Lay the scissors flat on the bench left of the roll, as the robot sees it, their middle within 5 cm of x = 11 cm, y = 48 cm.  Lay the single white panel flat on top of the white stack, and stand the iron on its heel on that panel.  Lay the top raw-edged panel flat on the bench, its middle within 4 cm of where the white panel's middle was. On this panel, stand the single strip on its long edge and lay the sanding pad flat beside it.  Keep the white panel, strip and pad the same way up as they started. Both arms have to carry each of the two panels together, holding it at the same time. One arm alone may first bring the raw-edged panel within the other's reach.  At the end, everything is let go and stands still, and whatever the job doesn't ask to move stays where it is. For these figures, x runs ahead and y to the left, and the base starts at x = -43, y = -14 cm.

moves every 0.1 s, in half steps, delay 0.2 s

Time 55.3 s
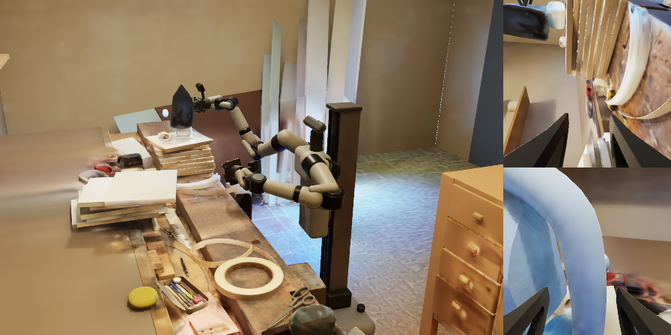C521 R410645849418498443443500582055e506704854 L468686734445517582516598490035e574688665

R483502493
R483502493
R485504494
R490502497
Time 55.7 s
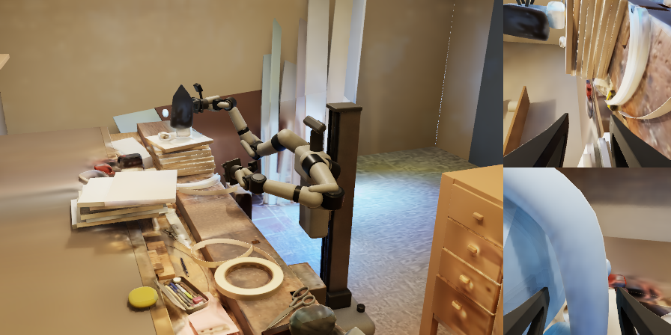C521 R408645847418498443443500582055e505704853 L468686734445517582516598490035e574688665

R494504500
R496504501
R496504501
R496504501
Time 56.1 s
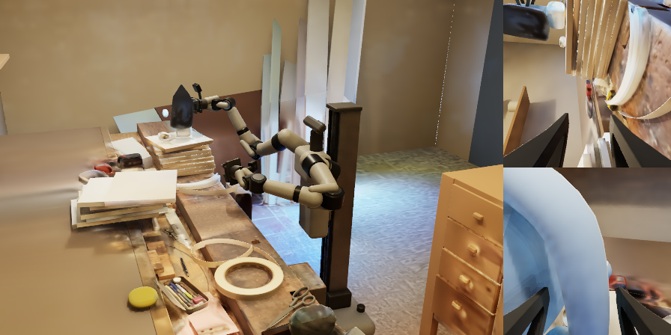C521 R407645847418498443443500582055e505703852 L468686734445517582516598490035e574688665

R496504499
hold
hold
hold
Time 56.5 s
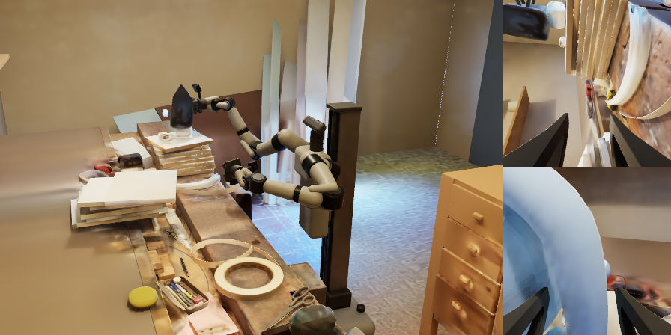C521 R407645847418498443443500582055e505704852 L468686734445517582516598490035e574688665

hold
R500500500499502502460
R502500501499500502460
R502496499500500500460
R502498499500500500473
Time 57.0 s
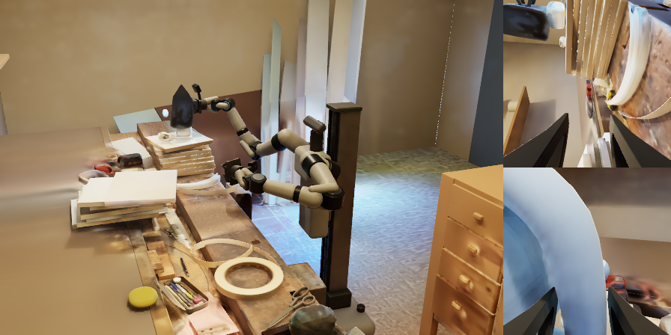C521 R406645847417497444444500583029e505704852 L468686734445517582516598490035e574688665

R504498501500500500473
R502500499500500500473
hold
hold
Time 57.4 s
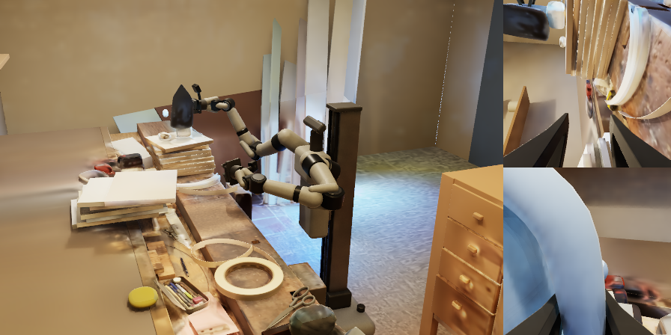C521 R406645847417497444444500583029e505704852 L468686734445517582516598490035e574688665

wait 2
R502480499
R501460496
R508448473499494502490
R520434452501490504490
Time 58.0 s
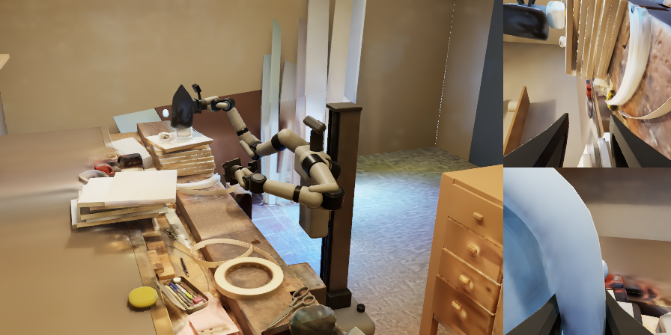C521 R406645846417500444444503583028e504702851 L468686734445517582516598490035e574688665

R531438434502488509490
R536446425501486513490
R533460422499484510490
R519472454498492506490
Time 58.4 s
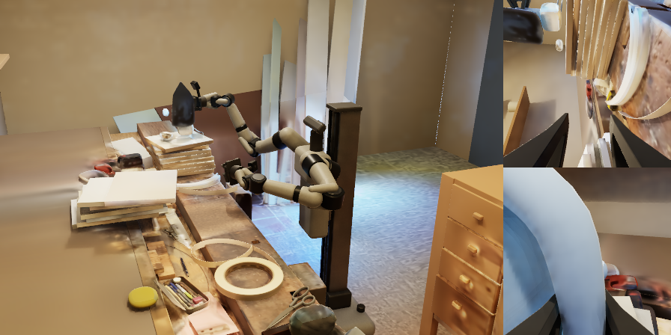C521 R409640836421500438438502579028e503700850 L468686734445517582516598490035e574688665

R522470452500492508490
R528464439500490508490
R533464422500484508490
R524466444500488508490
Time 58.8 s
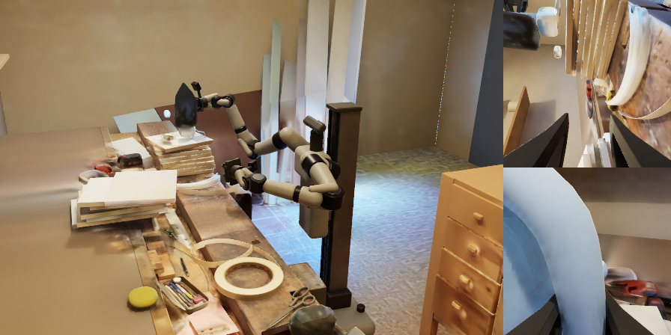C521 R413640823426501433433503574028e501701847 L468686734445517582516598490035e574688665

R522468450499492510490
R525468441500490508490
R533468420500484508490
R526468445498490508490
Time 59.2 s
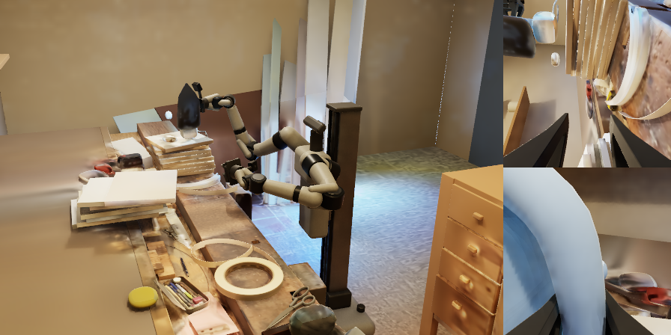C521 R415639814430501428428503570028e499702843 L468686734445517582516598490035e574688665

R525466449497492510490
R523468440500490508490
R531470421500486508490e490492478
R526468445497490510490
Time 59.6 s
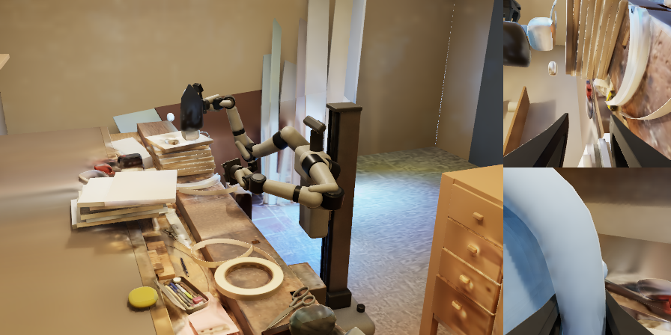C521 R418638803435501424424503565028e497703839 L468686734445517582516598490035e574688665

R520468450497492510490
R513470439498494508490
R518470422498492508490
R518468445498494508490
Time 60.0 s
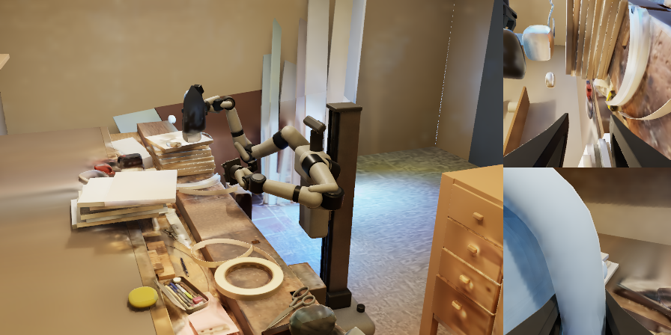C521 R421638791440500420420503560028e495703835 L468686734445517582516598490035e574688665

R510466451497498510490e491486481
R502468440497500510490e491486474
R505472423498494508490
R504472447496496507490
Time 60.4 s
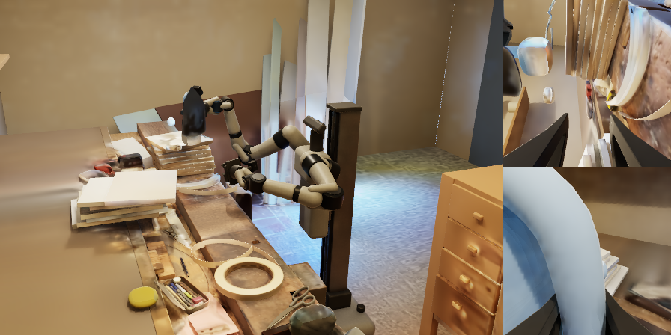C521 R421638778441501419419502559028e493703829 L468686734445517582516598490035e574688665

R496466455495502509490
R487468444495504509490
R488472426496502507490
R496472447494500507490
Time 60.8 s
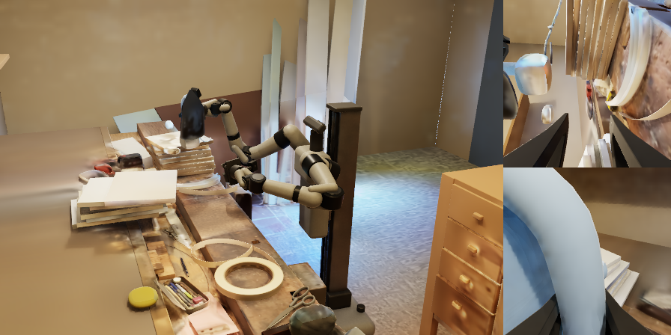C521 R419638767441501419419502559028e492702823 L468686735445517582516598490035e574688665

R490464454493504509490
R480464447495508509490
R478472429496508507490
R491470450496504507490
